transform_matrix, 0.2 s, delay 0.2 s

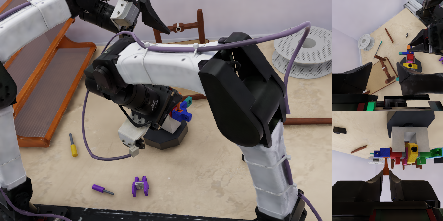R 259 -60 179, 46 -27 -85, 49 87 -1, 17. L 367 -22 266, -15 -91 -39, -84 32 -43, 77. Camera -250 -196 701, 65 21 -73, 14 -98 -16
right matrix: -0.739 0.493 0.459 0.259 0.413 0.870 -0.271 -0.060 -0.532 -0.011 -0.846 0.179; gripper: 0.017
left matrix: -0.519 -0.842 -0.145 0.367 -0.269 0.323 -0.907 -0.022 0.811 -0.432 -0.394 0.266; gripper: 0.077

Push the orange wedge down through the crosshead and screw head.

right matrix: -0.748 0.493 0.444 0.258 0.391 0.868 -0.305 -0.060 -0.536 -0.055 -0.842 0.172; gripper: 0.002
left matrix: -0.520 -0.842 -0.145 0.366 -0.269 0.323 -0.907 -0.022 0.811 -0.433 -0.395 0.266
